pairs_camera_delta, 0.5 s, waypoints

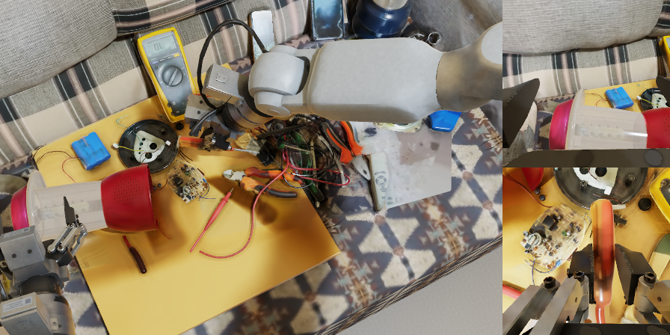R -93 -47 1113, -46 27 84, 18 -90 39, 20. L -331 60 886, -30 -71 63, 95 -28 14, 98. Camera 1076, 0 -39 -92

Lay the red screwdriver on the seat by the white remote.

R: position x=+17 y=+8 z=-5 rotation rx=+0.0 ry=-0.1 rz=+0.1 grip=-13
